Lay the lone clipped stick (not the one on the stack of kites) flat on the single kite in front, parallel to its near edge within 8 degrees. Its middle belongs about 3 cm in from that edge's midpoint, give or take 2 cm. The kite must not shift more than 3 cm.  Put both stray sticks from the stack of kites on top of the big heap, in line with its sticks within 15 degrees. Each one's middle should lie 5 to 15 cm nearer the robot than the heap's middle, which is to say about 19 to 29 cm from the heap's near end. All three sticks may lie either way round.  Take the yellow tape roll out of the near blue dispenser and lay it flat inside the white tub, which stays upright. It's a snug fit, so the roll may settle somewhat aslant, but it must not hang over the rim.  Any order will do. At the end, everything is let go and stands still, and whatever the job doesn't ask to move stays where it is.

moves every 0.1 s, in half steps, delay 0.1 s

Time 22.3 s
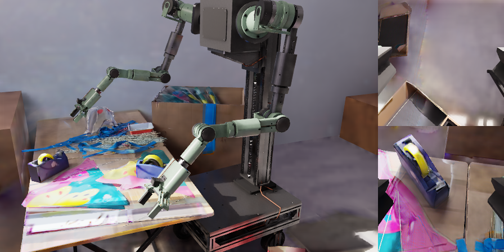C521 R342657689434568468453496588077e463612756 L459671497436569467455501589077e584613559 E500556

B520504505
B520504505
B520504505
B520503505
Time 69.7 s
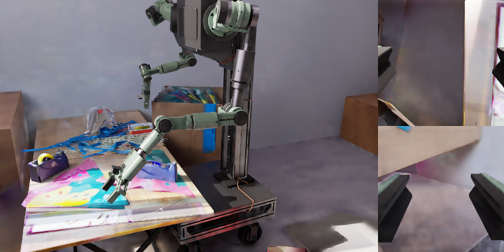C521 R424679843485570570487429569052e504597812 L424677525439574472458499591077e548614579 E500556

L570618598534482460500e469504530
L591622623537480453500e462502535
L605608636535480448500e460502539
L609586636530480448500e459500536
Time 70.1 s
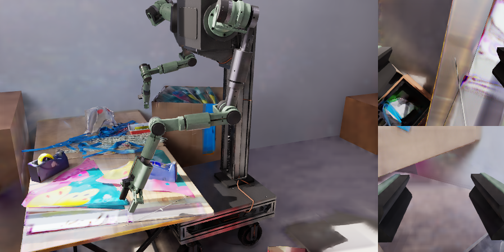C521 R424679843485570570487429569052e504597812 L443702549471595488443493582077e541614585 E500556

L600554623524484452500e465498534
L582532595517490462500e470498526
L549514557510494478500e484498517
L518504524504498491500e495500506
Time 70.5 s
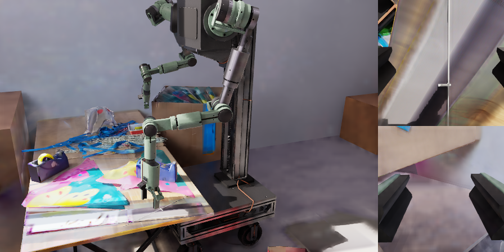C521 R424679843485570570487429569052e504597812 L460710569498600500435499576077e535614590 E500556

L502500505
hold
hold
hold
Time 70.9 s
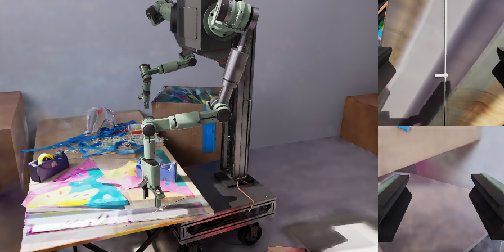C521 R424679843485570570487429569052e504597812 L460710570500600501435499576077e534614591 E500556

L502502501500500500460
L503502503499500502460
L502504505499500502460
L505504504500498500470e512498468
L503502503500498500489e512498459
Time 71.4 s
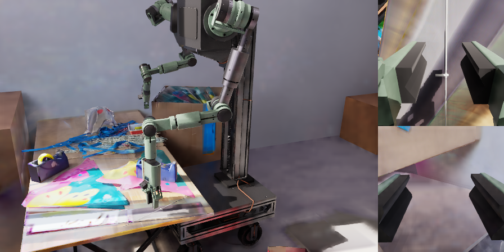C521 R424679843485570570487429569052e504597812 L460711572499600501434499576022e535614590 E500556

L507504499
L503504503
L502504505
L503504503e507498475
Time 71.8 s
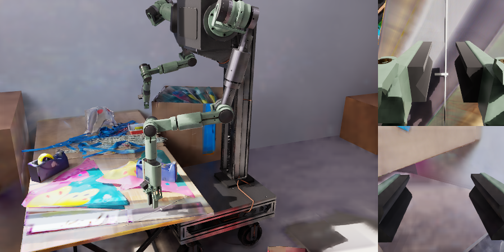C521 R424679843485570570487429569052e504597812 L461711571499600500434499576020e537614585 E500556

L503502503e509496467
L503504497
L501506498
L500506500
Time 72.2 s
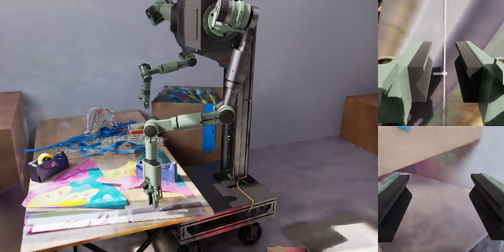C521 R424679843485570570487429569052e504597812 L461712571499600500434499576020e537613582 E500556

L499506502e503496479
L499506502e501496474
L502506496
L501506498
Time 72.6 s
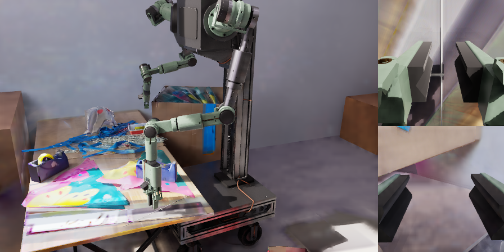C521 R424679843485570570487429569052e504597812 L461714572499600500434499576020e537613580 E500556

L500506500
L500506500
L500506500e500496480
L500506500e502496477
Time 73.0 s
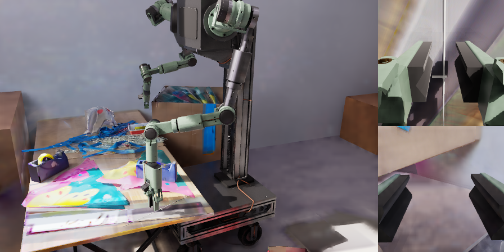C521 R424679843485570570487429569052e504597812 L461715572499600500434499575020e537613579 E500556

L501504498
L500504500
L500506500
L500506500
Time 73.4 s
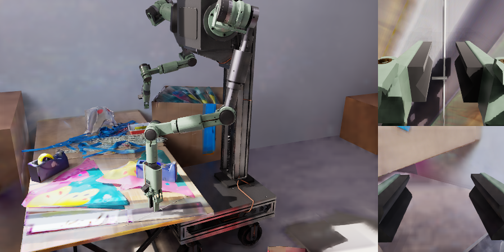C521 R424679843485570570487429569052e504597812 L462716572499600500434499575020e537612576 E500556

L499506502
L499506502e499496482
L500506500e500496480
L502506496
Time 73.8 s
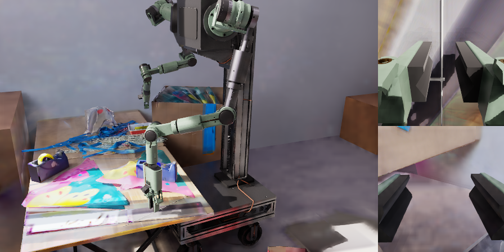C521 R424679843485570570487429569052e504597812 L462718572499600500434499576020e537612575 E500556

L500506500
L500506500
L500506500
L500506500
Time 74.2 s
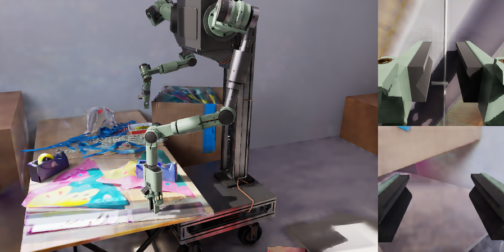C521 R424679843485570570487429569052e504597812 L462719572499600500434500575020e537612574 E500556

L500504500
L500504500e500496487
L500504500e500496485
L501504498
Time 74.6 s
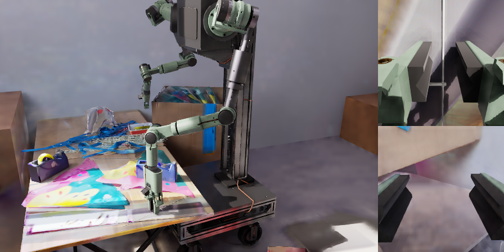C521 R424679843485570570487429569052e504597812 L462720572499600500434499576020e536612573 E500556

L500504500
L500504500
L500504500
L500504500
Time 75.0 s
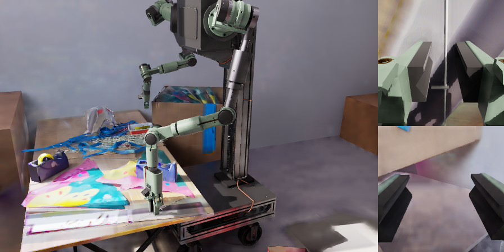C521 R424679843485570570487429569052e504597812 L462721572499600500434499575020e536611573 E500556

L499504502
L500500500
L500500500
hold
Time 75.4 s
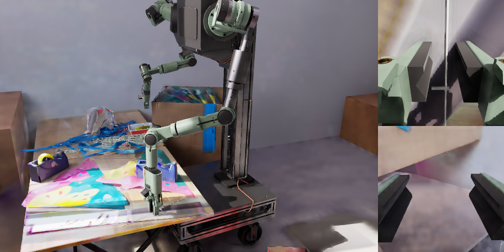C521 R424679843485570570487429569052e504597812 L461721572499600500434499575020e536611572 E500556

hold
L500500500500500500479
L500500500500500500480
L498498499500500500489
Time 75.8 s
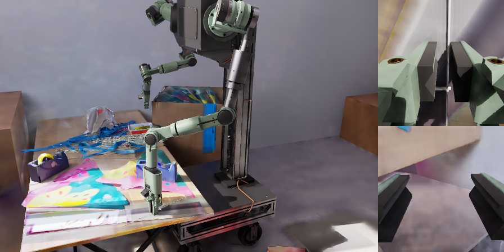C521 R424679843485570570487429569052e504597812 L461721571499600500434500575001e536611572 E500556

L499498502
L502500501
hold
L500484500
L500470500
